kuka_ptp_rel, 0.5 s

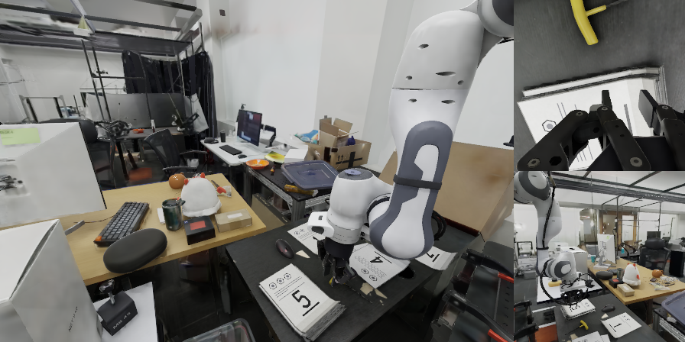R joints 19 43 -5 -135 -14 182 -44, 454 123 96, 6 -2 -100, -95 32 -7, 35. Camera 241 588 615, 72 -60 -36, -64 -77 0

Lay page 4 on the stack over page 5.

PTP_REL {A1 -26.44, A2 -0.26, A3 4.66, A4 0.93, A5 5.64, A6 -3.50, A7 8.18}
GRIP(34.5)
